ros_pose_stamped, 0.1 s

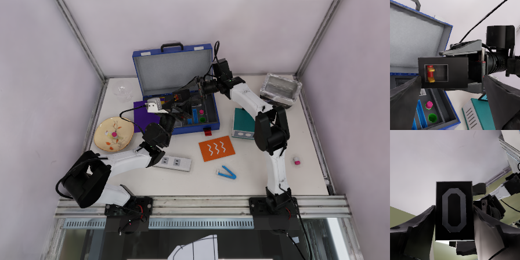R 393 63 262, -8 97 -24, -57 -24 -78, 46. L 353 77 275, 94 -23 25, -33 -81 48, 84. Camera -179 -3 962, 50 3 -86, 0 -100 -3
right_pose: {position: {x: 0.3932, y: 0.0628, z: 0.2617}, orientation: {x: -0.757, y: 0.212, z: 0.217, w: 0.579}}
right_gripper: {position: 0.0458}
left_pose: {position: {x: 0.3527, y: 0.0772, z: 0.2748}, orientation: {x: 0.606, y: 0.086, z: 0.734, w: 0.295}}
left_gripper: {position: 0.0844}

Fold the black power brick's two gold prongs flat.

right_pose: {position: {x: 0.3932, y: 0.0628, z: 0.2618}, orientation: {x: -0.757, y: 0.212, z: 0.216, w: 0.579}}
right_gripper: {position: 0.0001}
left_pose: {position: {x: 0.3519, y: 0.0742, z: 0.2752}, orientation: {x: 0.606, y: 0.087, z: 0.734, w: 0.295}}
left_gripper: {position: 0.0840}
